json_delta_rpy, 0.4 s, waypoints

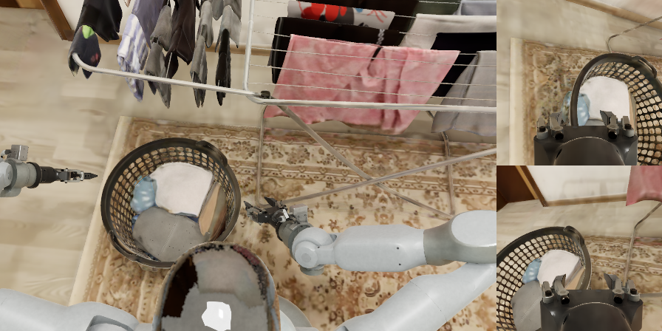R 428 -35 433, 62 48 -63, 38 -88 -29, 67. L 481 496 406, 40 -44 -80, -17 -90 41, 67. Camera 0 -25 1531, 44 2 -90, 7 -100 2

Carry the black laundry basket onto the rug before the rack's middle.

{"right": {"position": {"x": -14.0, "y": 56.8, "z": -92.1}, "rotation": {"roll": 0.9, "pitch": 14.1, "yaw": -22.0}}, "left": {"position": {"x": -25.7, "y": -19.5, "z": -60.5}, "rotation": {"roll": 1.8, "pitch": 4.5, "yaw": 4.9}}}
